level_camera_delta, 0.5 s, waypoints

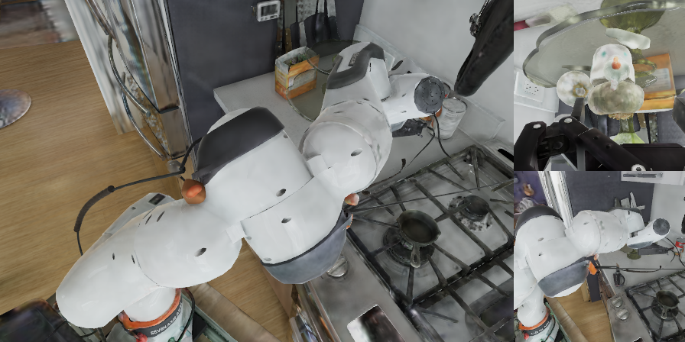R 285 602 803, -10 60 79, -99 0 -13, 82. Camera 779, 0 75 66, 100 0 0

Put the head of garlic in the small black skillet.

R505511520502500501501
